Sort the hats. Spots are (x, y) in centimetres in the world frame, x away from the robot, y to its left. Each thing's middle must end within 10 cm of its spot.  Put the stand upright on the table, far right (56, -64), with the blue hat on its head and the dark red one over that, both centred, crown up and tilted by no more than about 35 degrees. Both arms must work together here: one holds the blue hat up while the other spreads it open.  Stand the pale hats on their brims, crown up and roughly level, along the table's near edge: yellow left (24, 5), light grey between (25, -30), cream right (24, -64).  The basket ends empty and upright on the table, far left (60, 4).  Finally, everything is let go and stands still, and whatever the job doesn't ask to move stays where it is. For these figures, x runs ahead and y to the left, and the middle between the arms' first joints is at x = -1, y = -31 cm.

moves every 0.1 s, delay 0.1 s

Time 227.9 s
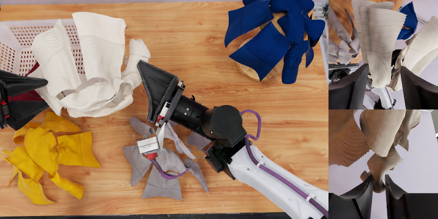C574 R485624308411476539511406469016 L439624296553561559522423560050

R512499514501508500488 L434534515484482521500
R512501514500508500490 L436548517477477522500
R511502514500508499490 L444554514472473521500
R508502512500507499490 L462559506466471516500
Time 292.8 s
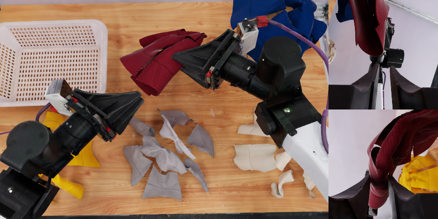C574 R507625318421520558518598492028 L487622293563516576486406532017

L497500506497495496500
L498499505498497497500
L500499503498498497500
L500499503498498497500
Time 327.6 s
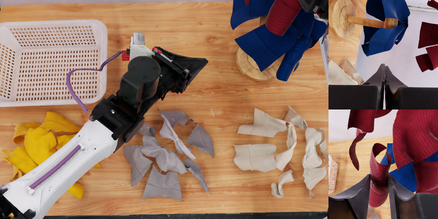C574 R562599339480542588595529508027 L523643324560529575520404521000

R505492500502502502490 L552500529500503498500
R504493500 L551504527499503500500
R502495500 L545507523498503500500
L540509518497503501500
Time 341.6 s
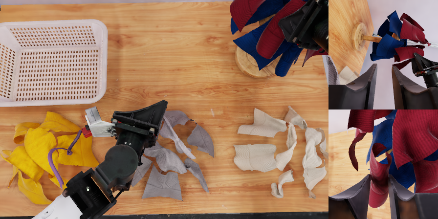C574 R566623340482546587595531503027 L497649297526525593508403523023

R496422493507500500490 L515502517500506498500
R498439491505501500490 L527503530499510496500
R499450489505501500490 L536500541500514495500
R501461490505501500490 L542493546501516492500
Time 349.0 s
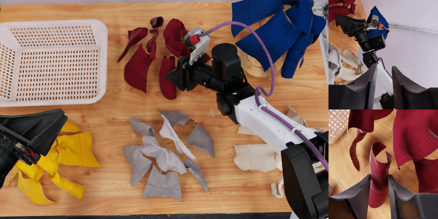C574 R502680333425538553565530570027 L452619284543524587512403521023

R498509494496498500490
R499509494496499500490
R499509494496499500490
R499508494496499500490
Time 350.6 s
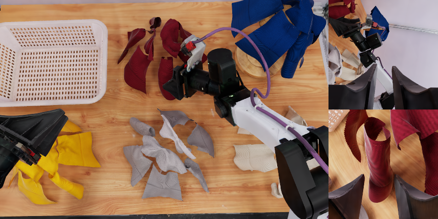C574 R502686329424543548563534570046 L452619284543525587512403522023

R512471500505501501500
R522476491
R535481480
R542489470497501498500
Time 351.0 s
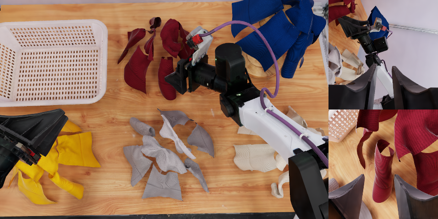C574 R505675330424537553564531571046 L452619284543525587512403522023

R548490464497505496500
R553489461497510494500
R561486460498517491500
R568484464499524489500
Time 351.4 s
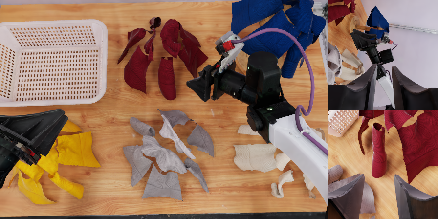C574 R520665322429537560570529566046 L452619284543525587511403522023

R574486467499529487500
R577492469497532486500
R578501476495532486500
R578509483493532486500
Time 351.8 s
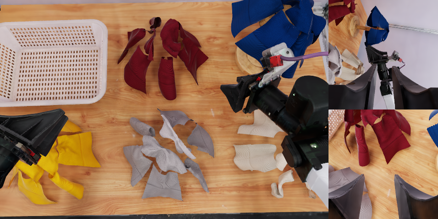C574 R541650313450534580587518547046 L452619284543525587511403522023

R575518494492530487500
R571524501491528488500
R565526507491526489500
R561522512493523489500
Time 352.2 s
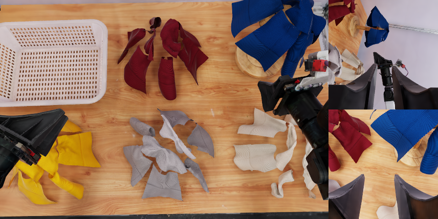C574 R562646313479535591598510519046 L452619284543525587511403522023

R554518514494520490500
R550515517495518491500
R539509516497515493500
R531505515499512494500
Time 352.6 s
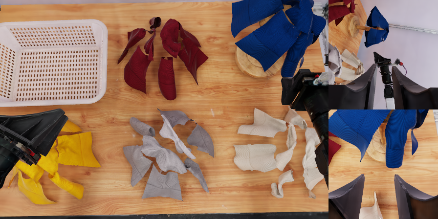C574 R577649316500539592600503499046 L452619284543525587511403522023

R520504512499507495500
R514504510499504496500
R509505509499503497500
R507505508499502497500
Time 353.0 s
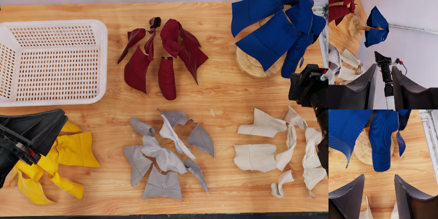C574 R582649318507539592600500492046 L452619284543525587511403522023

R506506508498502497500
R506507507498501497500
R504507506498501498500
R503504503
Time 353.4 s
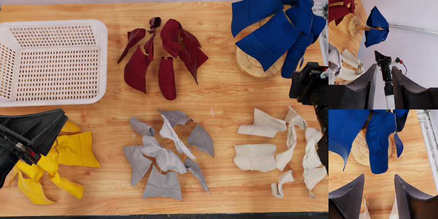C574 R583650320509539592600499491046 L452619284543525587511403522023

R502500502
R501498501
R500498501
hold
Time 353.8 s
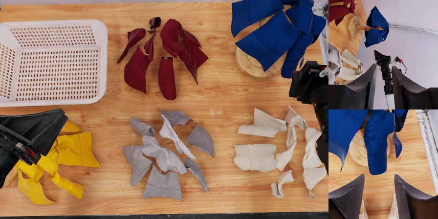C574 R584650320510539591600498491046 L452619284543525587511403522023

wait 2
R500505509500500500506
R500510518500500500506
R500514527500500500505
R499516531
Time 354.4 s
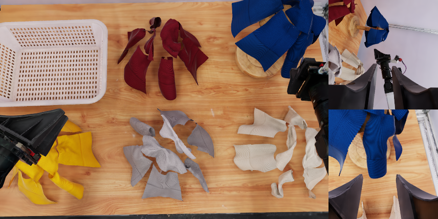C574 R584652323510540591599497490052 L452619284543525587511403522023

R500510530
R500505529
R499502526503499500500
R499502524
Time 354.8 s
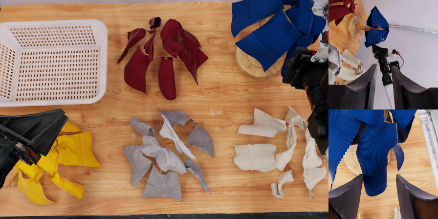C574 R585658332511542590599497490052 L452619284543525587511403522023

R499502520
R499503518
R498500512
R498499508
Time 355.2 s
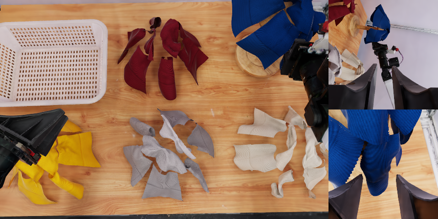C574 R586660338511541591599497490052 L452619284543525587511403522023

R497498503
R497498502
R497498502
R497499502
R497498502
R497498502
R498498501
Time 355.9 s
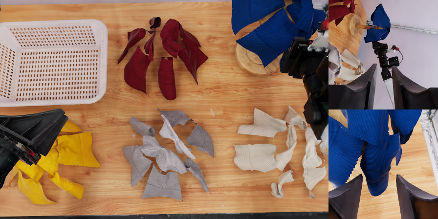C574 R586660339511540591599497490052 L452619284543525587511403522023

R498499501
R498499501
R498499501
R498499501
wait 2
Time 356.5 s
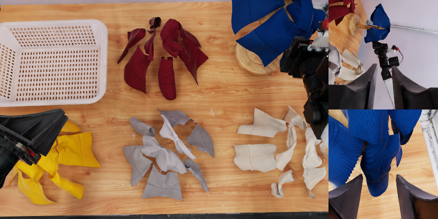C574 R586660340511540591599497490052 L452619284543525587511403522023

hold
hold
hold
hold
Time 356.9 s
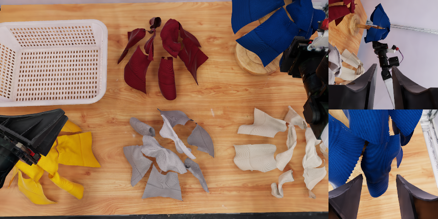C574 R585659340511540591599497490052 L452619284543525587511403522023

hold
hold
R500501499502499501495
R500503498505497502495
R500504497508495502500
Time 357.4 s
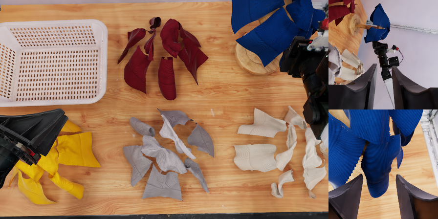C574 R585659340510538592599497490049 L452619284543525587511403522023

R500510493508494503500
R501513490507493503500
R503510490508493503500
R502507491509493503500
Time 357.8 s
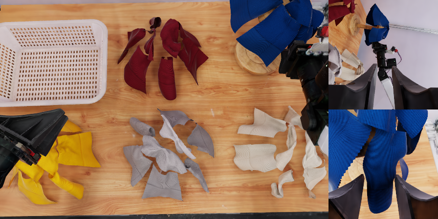C574 R584660340504530595600500496048 L452619284543525587511403522023

R501507491509493503500
R500508491508492503500
R500511491508492504500
R501513494506493504500
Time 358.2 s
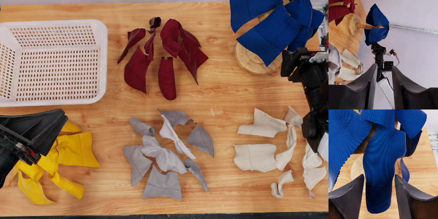C574 R584659339497519598600502503048 L452619284543525587511403522023

R500516496504494504500
R499514502501496503500
R499514505499498503500
R500514507497499503500
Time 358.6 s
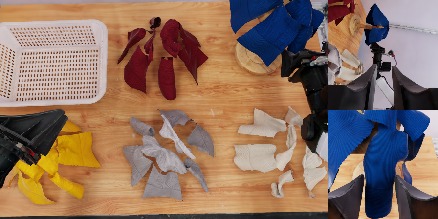C574 R584660341491512599600503509048 L452619284543525587511403522023

R502511510498500502500
R503505507
R502504502
R501504498
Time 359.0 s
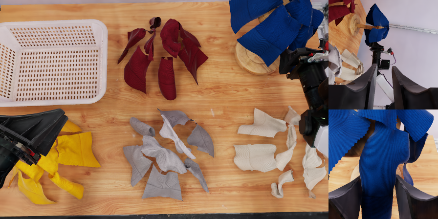C574 R584662344491512599600504509048 L452619284543525587511403522023

R501504498498500502500
R501505497497501502500
R501505497497500502500
R501505497497500502500
R501505497497500501500
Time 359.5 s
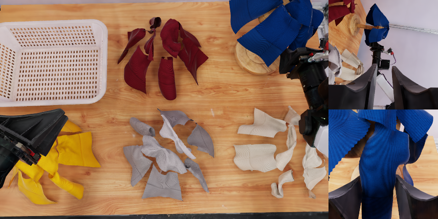C574 R584662344491512599600504509048 L452619284543525587511403522023

R501505498
R501504498
R501502498
hold
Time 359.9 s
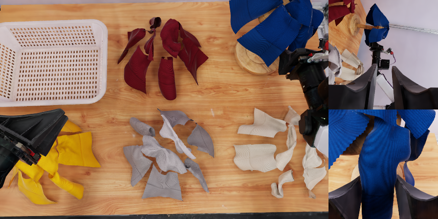C574 R584663343490514599599505509048 L452619284543525587511403522023

hold
R500497500
R500497500
R500497500
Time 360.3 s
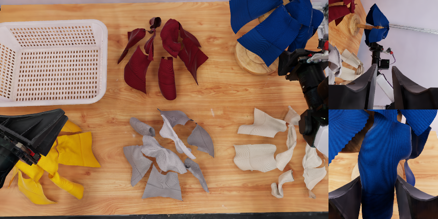C574 R584664343490515598599506509047 L452619284543525587511403522023

R501497500
R501497500
R500497500
R500497500
R500497500
R501497500
R500497500
R500497500
R500497500
R500498500
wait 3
R500500500501500500460
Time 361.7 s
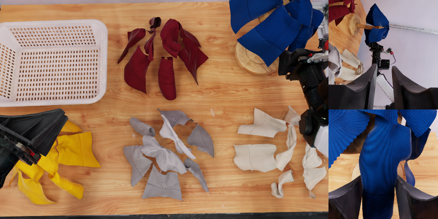C574 R584663343490515598599506509047 L452619284543525587511403522023

R500500500501501500460
R500500500501501500460
R501500500501501500460
R502500500500501500460
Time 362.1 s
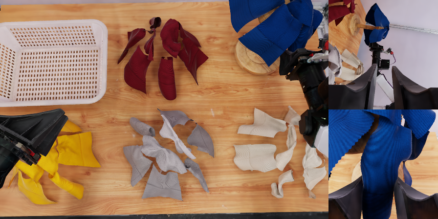C574 R584663343490515598599506509042 L452619284543525587511403522023

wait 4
R499494499500502498490
R497488499500504496490
R496484498500507493490
R492482497500508491490
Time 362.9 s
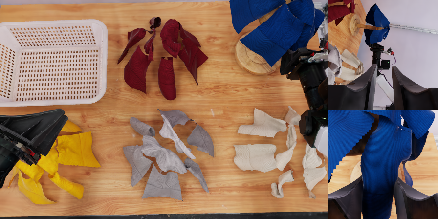C574 R584662343493514599600504507042 L452619284543525587511403522023

R492488497499510489490
R494495496497511488490
R497501496496513488490
R498504495496513488490
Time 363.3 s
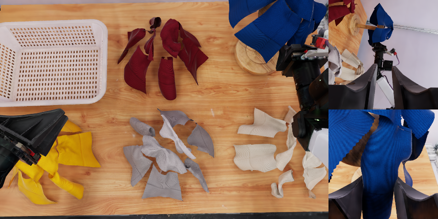C574 R580656343501511599600495500042 L452619284543525587511403522023

R498503494496514487490
R498502494497514487490
R498501493497514487490
R498500493497514487490
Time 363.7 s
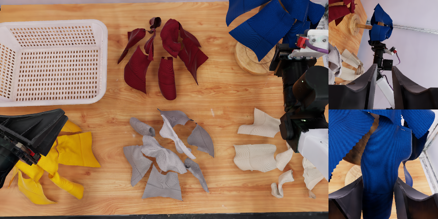C574 R578656342513511599598484489042 L452619284543525587511403522023

R498498493498514487490
R497497494498514486490
R497497495499513486490
R497497496499513486490
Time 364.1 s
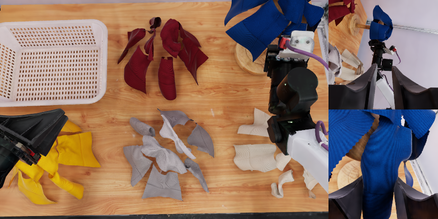C574 R576655341525509596594472478042 L452619284543525587511403522023

R497498498499513487490
R496500499499514487490
R497501500499513488490
R497500500499512489490
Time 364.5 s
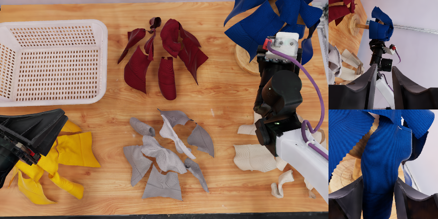C574 R574654339535505593587462469042 L452619284543525587511403522023

R500499500499509492490
R500499502499506495490
R500501503499504497490
R498503504499502498490
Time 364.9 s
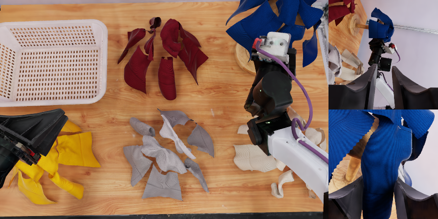C574 R574653338543501590582456462042 L452619284543525587511403522023

R497505504
R496506505
R496506504
R497504503
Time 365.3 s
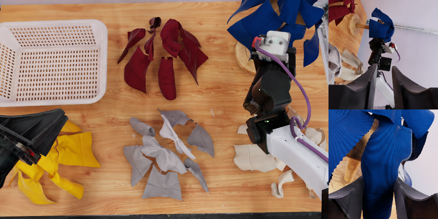C574 R574653339544501590581455461042 L452619284543525587511403522023

R499501501
R500501500
hold
hold
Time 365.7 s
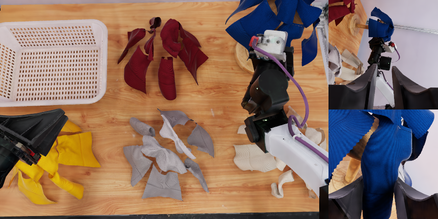C574 R574653340544501590580455461042 L452619284543525587511403522023

hold
R500505500
R500508500
R500510500
R500509499
R500509498
R501509498
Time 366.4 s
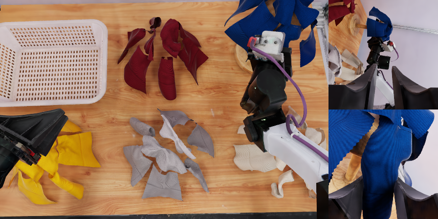C574 R573656340544502590580454462042 L452619284543525587511403522023

R501511497
R501512497
R501513496
R501514495
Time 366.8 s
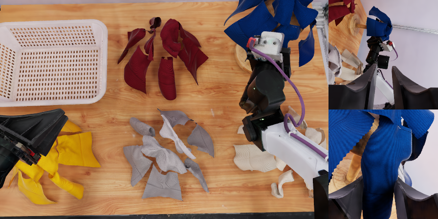C574 R573657341544501590580455461042 L452619284543525587511403522023

R501516495
R501517495
R501518494
R501518494
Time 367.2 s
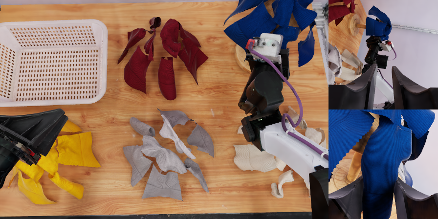C574 R573658341544500590580455461042 L452619284543525587511403522023

R501519494
R501519494
R501520494497500499490
R501521494497500499490
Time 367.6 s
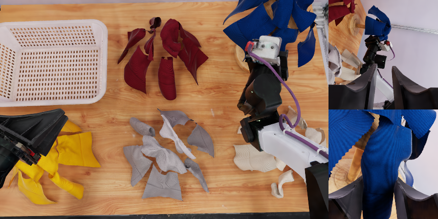C574 R573660341544499590580456460042 L452619284543525587511403522023

R501521494497500499490
R501522493496499499490
R501522493496499500490
R501521493496499500490
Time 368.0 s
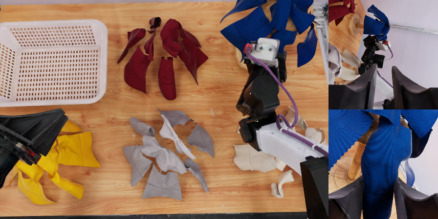C574 R573663341544499590580456460042 L452619284543525587511403522023

R500519494497499500490
R500500500500500500490
hold
hold
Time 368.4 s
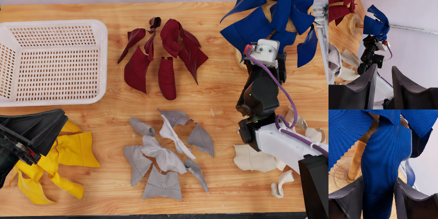C574 R574663341545498589580457459042 L452619284543525587511403522023

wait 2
R500501500499500500514
R500501500499500500510
R500501500499500500510
hold
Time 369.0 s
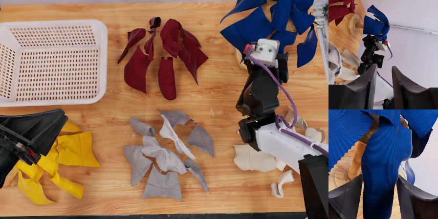C574 R574663341545498589580456459052 L452619284543525587511403522023

hold
hold
hold
hold
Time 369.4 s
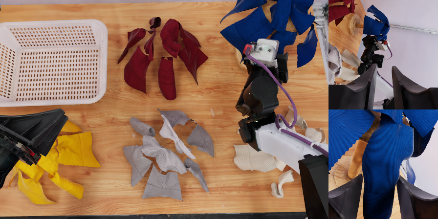C574 R573663341545499589580456460052 L452619284543525587511403522023

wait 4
R494499489
R489499479
R483500467
R482500458
R480496457500497503500
R479493459499494505500
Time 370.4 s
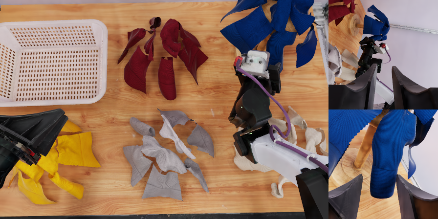C574 R567664333542501591581454463052 L452619284543525587511403522023

R473488464494486511500
R467488469489479515500
R459496473482471518500
R450509475476464518500
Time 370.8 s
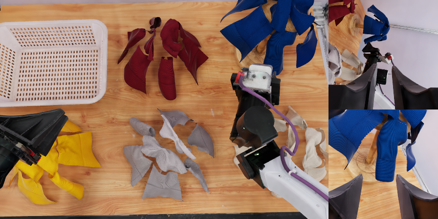C574 R559653322530503595590465473052 L452619284543525587511403522023

R443528483471459518500
R438536490469456519500
R438545498469455520500
R441547502470455522500
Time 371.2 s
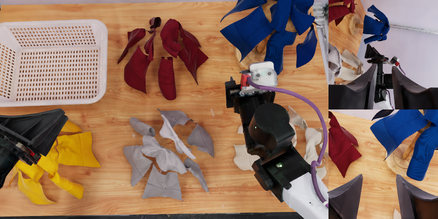C574 R544652318492523597597480513052 L452619284543525587511403522023

R440548505472456522500
R441545504474457522500
R446534501479461521500
R452523499483465520500
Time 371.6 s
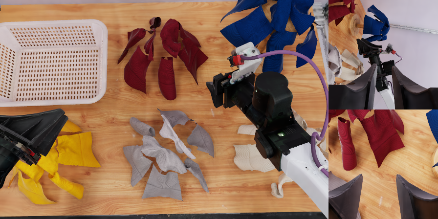C574 R530664321453542577587506549052 L452619284543525587511403522023

R461516498487471517500
R468514498489476515500
R476516498492484510500
R482518499494489507500
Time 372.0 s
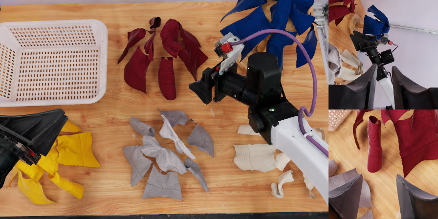C574 R519668322429542557569526567052 L452619284543525587511403522023

R490514499497494504500
R495507502499496503500
R497501503501497503500
R497500503501497503500
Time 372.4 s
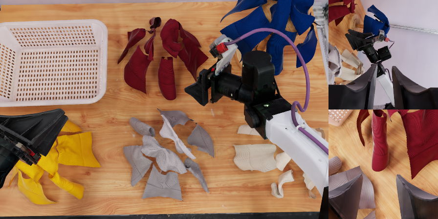C574 R517672321426543552566531569052 L452619284543525587511403522023

R497501503501498503500
R498501503501498502500
R499502503
R500502502
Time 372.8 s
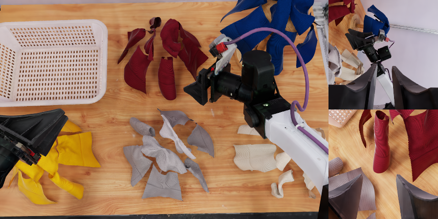C574 R516672322424541551564532570052 L452619284543525587511403522023

hold
hold
hold
hold
